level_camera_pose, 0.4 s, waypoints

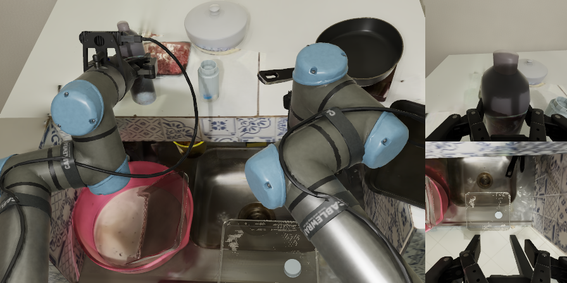R 109 765 502, -1 100 2, 100 1 -9, 73. L -226 623 736, 10 43 90, 99 1 -11, 61. Camera 1169, -7 78 62, 100 9 0
R527691376499600502600501491073 L443656434510543590599501489061

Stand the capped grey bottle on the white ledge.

L444659439510543590599501489022
